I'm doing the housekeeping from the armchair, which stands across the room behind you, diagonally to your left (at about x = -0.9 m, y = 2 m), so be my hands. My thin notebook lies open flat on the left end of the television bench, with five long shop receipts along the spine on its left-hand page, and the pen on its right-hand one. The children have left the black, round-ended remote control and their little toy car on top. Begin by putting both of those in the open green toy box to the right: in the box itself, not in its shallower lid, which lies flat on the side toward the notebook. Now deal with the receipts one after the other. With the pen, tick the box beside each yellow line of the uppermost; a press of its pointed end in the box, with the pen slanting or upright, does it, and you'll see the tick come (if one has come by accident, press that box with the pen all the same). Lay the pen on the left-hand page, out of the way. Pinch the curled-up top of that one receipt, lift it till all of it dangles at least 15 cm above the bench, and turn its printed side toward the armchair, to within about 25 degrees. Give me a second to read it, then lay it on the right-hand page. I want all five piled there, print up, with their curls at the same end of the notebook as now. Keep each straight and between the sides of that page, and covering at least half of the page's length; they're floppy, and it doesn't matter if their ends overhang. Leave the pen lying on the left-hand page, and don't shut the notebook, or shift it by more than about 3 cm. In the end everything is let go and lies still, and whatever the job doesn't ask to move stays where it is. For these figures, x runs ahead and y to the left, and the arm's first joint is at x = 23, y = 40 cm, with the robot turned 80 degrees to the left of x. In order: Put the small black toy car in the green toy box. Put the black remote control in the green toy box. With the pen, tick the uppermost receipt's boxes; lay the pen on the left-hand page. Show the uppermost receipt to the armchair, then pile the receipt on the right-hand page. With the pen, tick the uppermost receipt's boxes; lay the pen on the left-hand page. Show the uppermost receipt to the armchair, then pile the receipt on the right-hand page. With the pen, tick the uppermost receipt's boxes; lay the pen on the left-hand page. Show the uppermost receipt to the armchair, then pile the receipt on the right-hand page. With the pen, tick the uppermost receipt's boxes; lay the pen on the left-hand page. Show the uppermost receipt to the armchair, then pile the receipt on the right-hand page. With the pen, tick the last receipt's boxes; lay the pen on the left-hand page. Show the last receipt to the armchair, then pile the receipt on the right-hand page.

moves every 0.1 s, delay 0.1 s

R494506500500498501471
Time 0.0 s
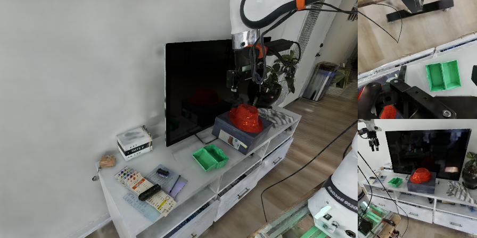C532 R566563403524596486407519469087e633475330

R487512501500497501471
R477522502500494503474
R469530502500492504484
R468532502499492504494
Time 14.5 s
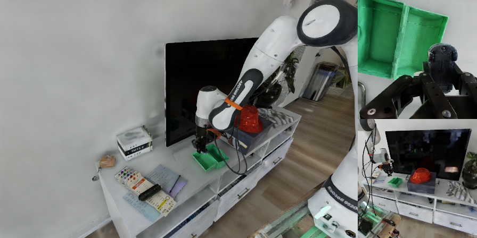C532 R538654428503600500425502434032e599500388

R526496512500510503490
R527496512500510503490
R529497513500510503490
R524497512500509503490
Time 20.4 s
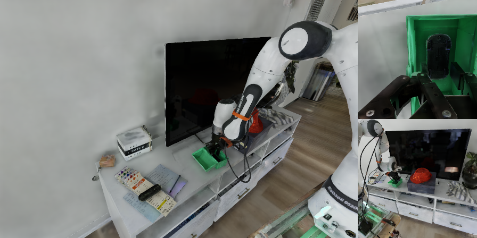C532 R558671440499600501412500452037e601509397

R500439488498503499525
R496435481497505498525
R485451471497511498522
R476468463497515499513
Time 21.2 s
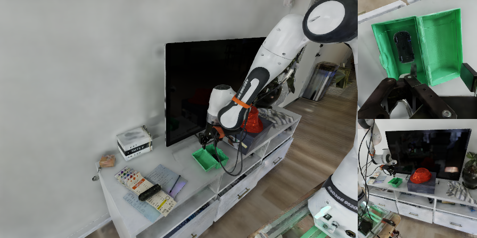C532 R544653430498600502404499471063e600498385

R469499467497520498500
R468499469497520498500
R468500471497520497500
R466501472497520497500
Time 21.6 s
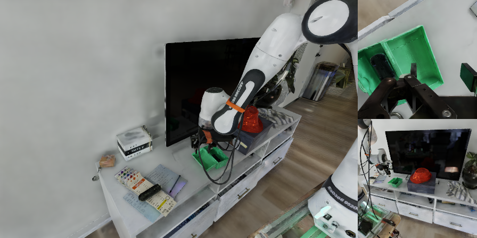C532 R535652421498600501401498488063e595498381

R465503471498520497500
R465504472498520498500
R464505471497520498500
R464506471497520498500
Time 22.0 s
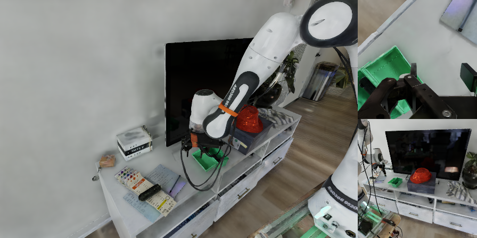C532 R522652412498600502400498509063e589499376

R465505472497519497500
R464506472497519497500
R463506471497520497500
R464506471497520497500
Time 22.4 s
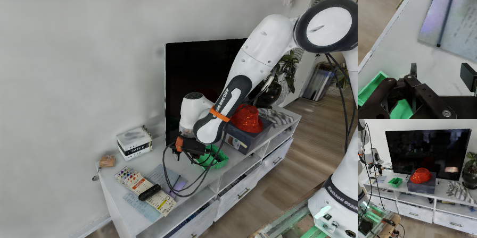C532 R511652403498600502404498528063e583502371

R463506471497520497500
R463506470497520498500
R463506471497519498500
R463506470497519497500
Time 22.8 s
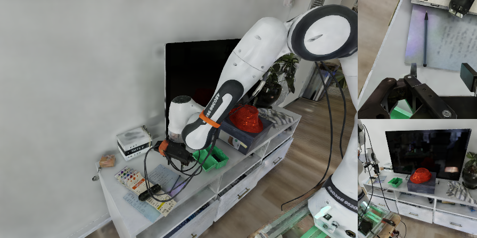C532 R501653396498600502410497543063e578505367

R462506470497520497500
R463506471497520497500
R462509470497520497500
R462511469497520497500
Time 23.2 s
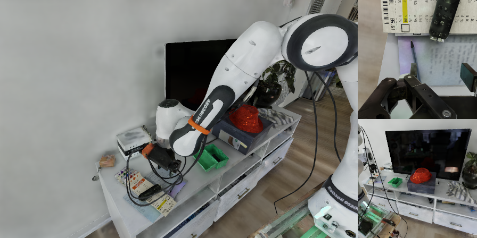C532 R489653387498600502421497562063e572509362

R463513471497519498500
R470521475497515498500
R478526481497511497500
R485528486497509497500
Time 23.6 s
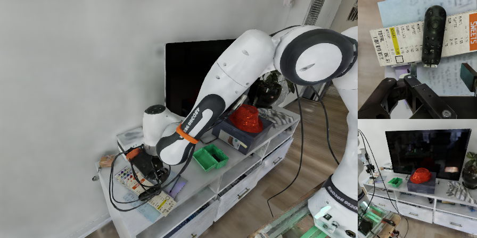C532 R479657380498600502432497573063e567515358

R489525489497507497500
R492522492497505498500
R495518492497503498500
R497515493497503498500
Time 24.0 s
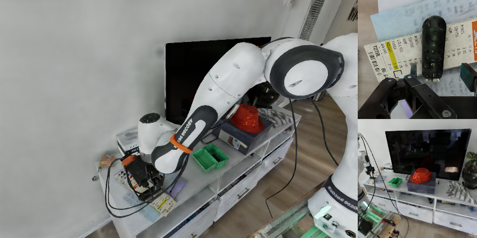C532 R477664379499600502435498576063e564521357

R497513493497502498500
R497512493497502499500
R498512493497502499500
R498512492497502499500
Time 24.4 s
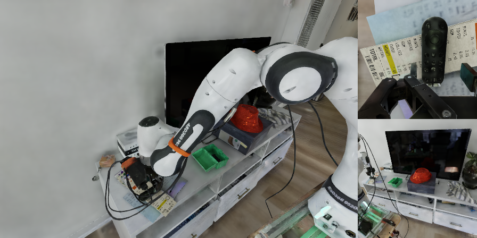C532 R477666379499600502435498576063e562523357

R498509493497502499500
R497506493
R497504493
R498503493
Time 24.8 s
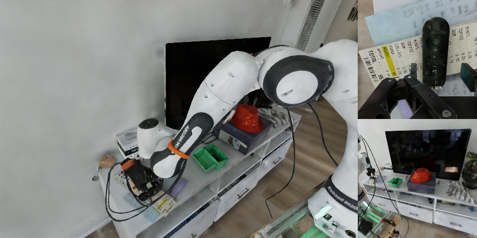C532 R476668379500600502436499577063e562525357

R498503493
R499503493
R499502494
R500502496
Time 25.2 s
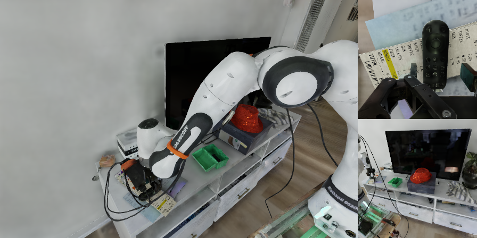C532 R476669378499600500437499578063e561526357

R501501498
hold
hold
hold
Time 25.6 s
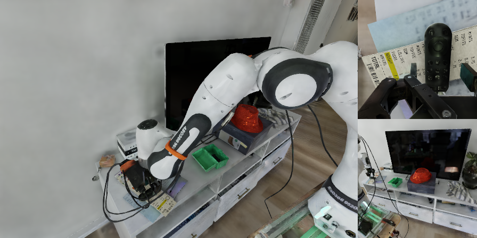C532 R476669377500600499437501578063e561526357

hold
hold
hold
R499504499500498500500
R497509499501497500500
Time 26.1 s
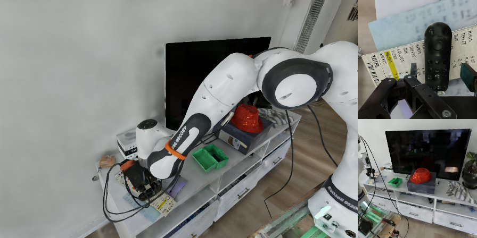C532 R476669377500600499436501577063e561527357

R496513499
R496515499
R497516500
R497516501
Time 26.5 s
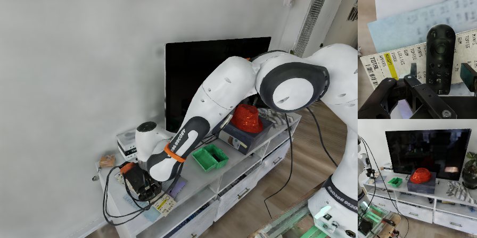C532 R476672376501600499435501576063e560528356

R497512502
R496507503
R496503503501499502460
R496501502501499502460
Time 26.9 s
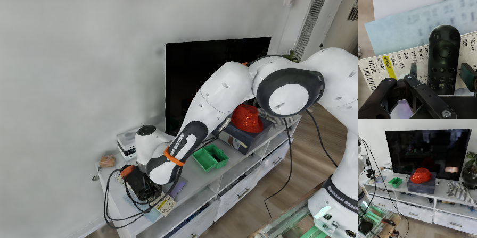C532 R476675376502600499435502576061e559531357

R496501502501500502460
R496501502501500502460
R497501502501500501460
R497501502501500501462
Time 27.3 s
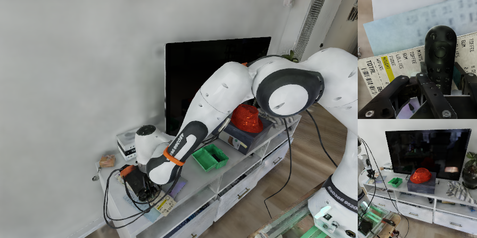C532 R476675376501600499435501576039e559531357

R498501502501500501462
R499501501501500501462
hold
hold
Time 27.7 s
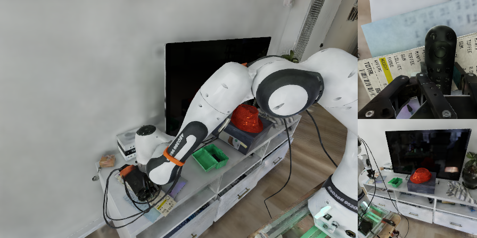C532 R475675377500600500435501576039e559531357

hold
hold
R502486500
R502471500
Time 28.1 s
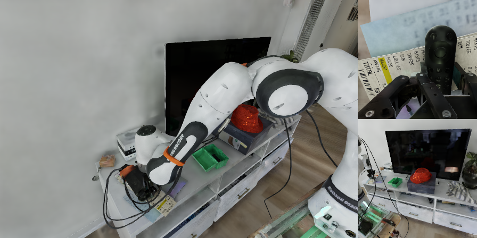C532 R475675377500600500434500575039e560530357

R512451507500492500490
R523432513500484499490
R539427521499478498490
R539442515498483497490
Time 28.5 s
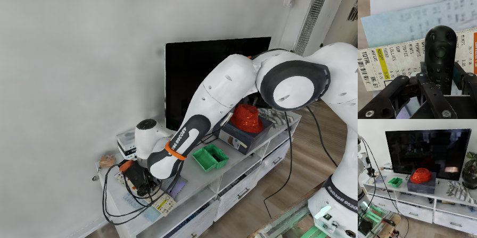C532 R474667380498600502428497569039e562526357

R549447515497481497490
R553463513497480497490
R556474514497479497490
R556480517497480498490
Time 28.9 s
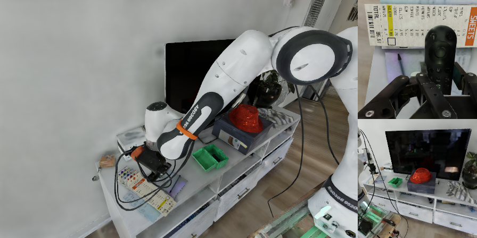C532 R484655389499600502417498555039e569513361

R542484510497485499490
R540486510497485499490
R540487511498484500490
R543488514498482500490
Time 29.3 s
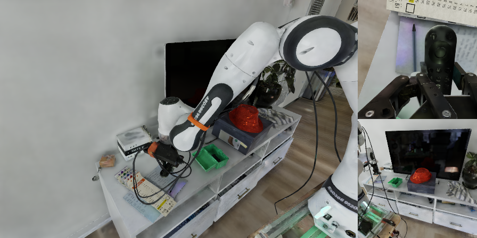C532 R495654396501600501409500542039e574508366

R537488511498486500490
R538488513498486500490
R539488514498484500490
R543488517498482501490
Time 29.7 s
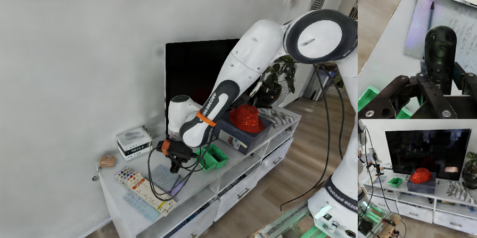C532 R505654402501600501404501529039e578506370

R536488512499486501490
R538487513499486501490
R539487514499485500490
R542488516498483500490
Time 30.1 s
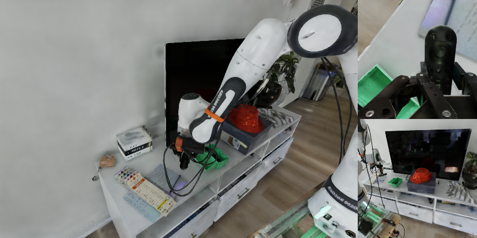C532 R515655409501600501401500515039e583503374

R535488512499486500490
R536488514499485501490
R537488514499484501490
R541488517499482500490
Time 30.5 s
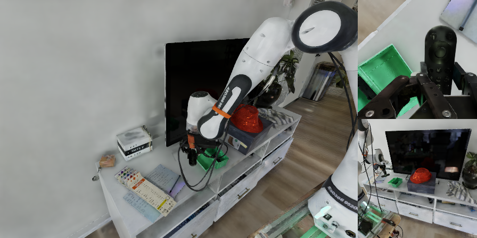C532 R525655417501600501400501499039e588502378

R534488513499486500490
R535488514499486500490
R536489514499484501490
R540489517499483501490
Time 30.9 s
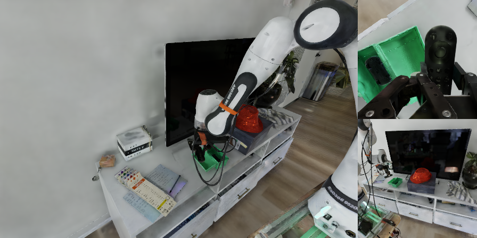C532 R534655423501600501401501487039e592501382

R534489513499486501490
R535489515499486500490
R534489514499485500490
R533489514499485500490
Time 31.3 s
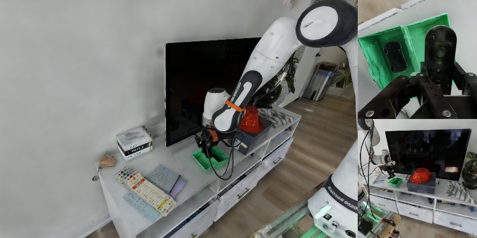C532 R544656430501600500404501474039e597500386

R531489512499486501490
R527489510500488501490
R522489506500490501490
R518488503500491500490
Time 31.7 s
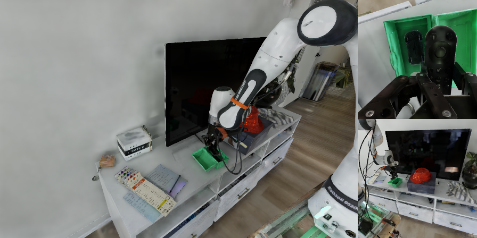C532 R553656437501600500408501461039e602500389

R515488501500492500490
R513488501500493500490
R510488499499495501490
R510488499499496501490
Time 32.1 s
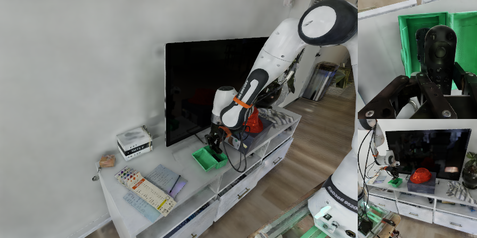C532 R556656438501600500410501457039e603500390

R511488499499496501490
R512489500500495500490
R511489499500496500490
R508489497500496500490
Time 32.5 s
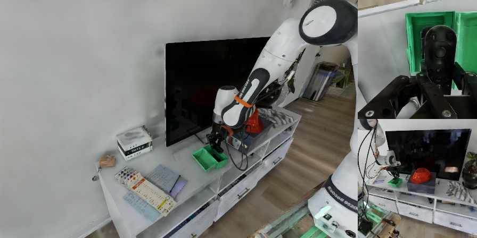C532 R558656440501600500411500454039e605500391

R506489496
R506489496
R505489496
R505489496
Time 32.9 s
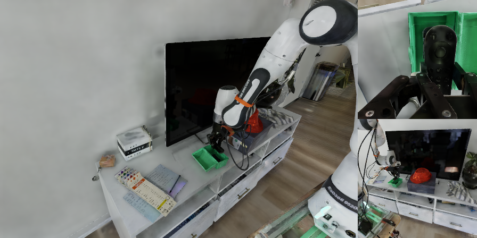C532 R558656440501600500412500453039e605499391

R505489496
R504492497
R503495497
R501498498
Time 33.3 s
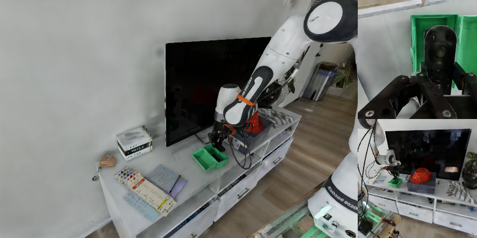C532 R559653439500600500412500452039e607497390

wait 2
R500502501
R500502501
R500502501
R500502501
R500502501
R500502501
R500502501
R499502501
R499502502
R499502502
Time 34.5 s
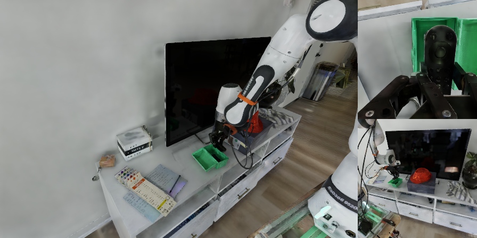C532 R560653438500600500413500451039e607497389

R499502502
R499502501
hold
hold
hold
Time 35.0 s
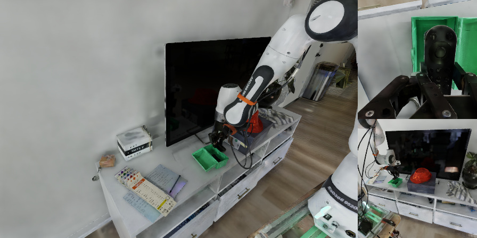C532 R559654439500600500413500452039e607497390

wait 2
R499509501
R498518502
R498526502
R498531503
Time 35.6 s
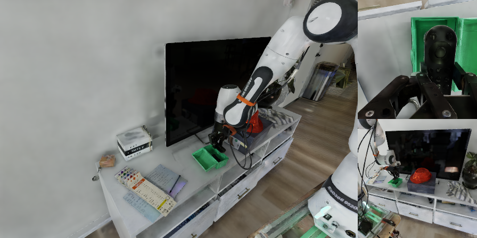C532 R560656438501600498413500451039e606499391

R496532504
R495531504
R495528504
R495525504
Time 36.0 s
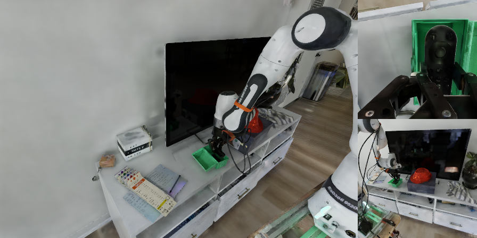C532 R560664438502600497413500451039e603504395

R495517504503501502490
R495510504503501502490
R496504504
R496500503
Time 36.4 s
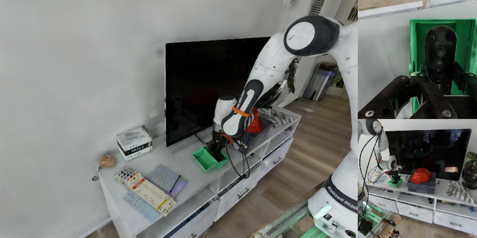C532 R560669439501600497413500451039e601508397

R497499503502500501514
R498500501502500501505
R499500500501500500505
hold
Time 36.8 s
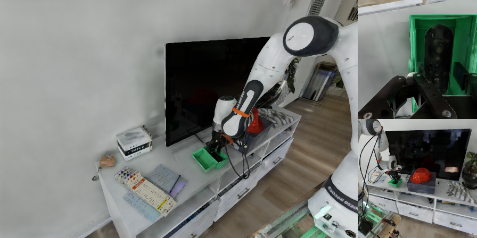C532 R559669440500600499413500451044e601509397

hold
hold
hold
hold
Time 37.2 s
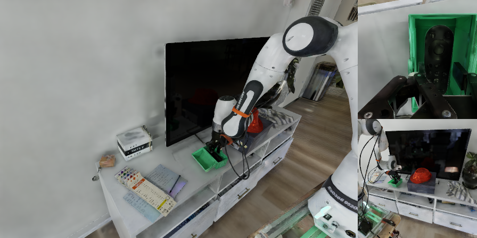C532 R559669439500600500413500451043e601508397

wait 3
R501487499
R500474500
R500457500
R501442498
R492444486498506500485
R484451475496511500485
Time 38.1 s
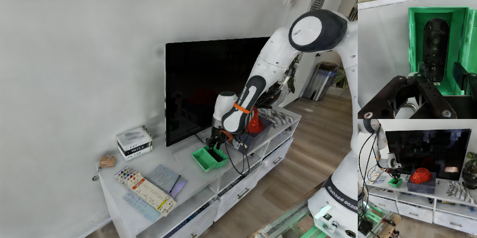C532 R557662441499600502412500452042e602504394

R479464469495513500488
R473476463494516500500
R469484462494518500500
R468488463494518499500
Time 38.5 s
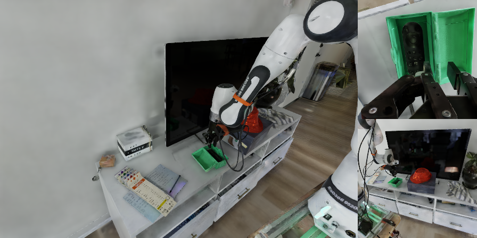C532 R549652434497600499406497465028e603498387

R467489464494519499500
R465489465494519499500
R465488468494519499500
R463488468493519499500
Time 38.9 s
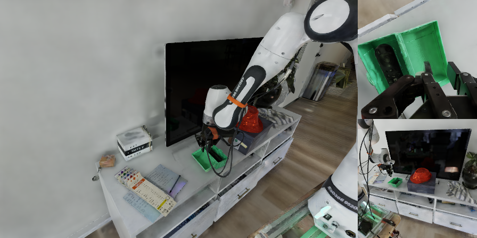C532 R540652425497600497402496481028e599497384

R462488468493519499500
R463489469493519499500
R462490468493519499500
R461491467493519499500
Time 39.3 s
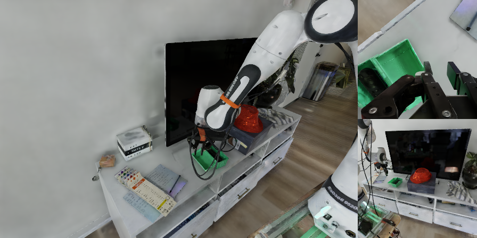C532 R529650416495600494400495499028e596497381

R462492467493518499500
R460493466492519499500
R461495467492519499500
R463496470492517498500
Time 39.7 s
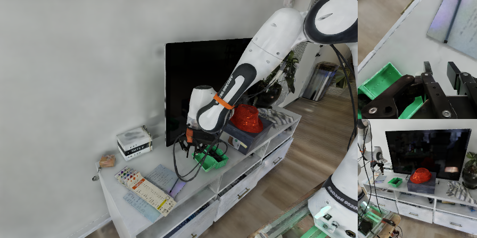C532 R519647408494599492402495518028e592497377

R470498476493513498500
R474498479493511498500
R478499482494510499500
R480498483494509499500
